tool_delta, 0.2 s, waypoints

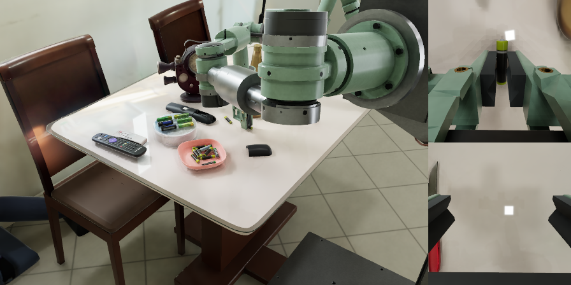R 319 660 1484, -22 96 15, 59 1 80, 75. L 112 754 1248, 13 98 12, 70 -18 69, 9. Camera 777, 0 55 83, 100 0 0

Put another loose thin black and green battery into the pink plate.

R500500500500500500500 L497488477501500500495
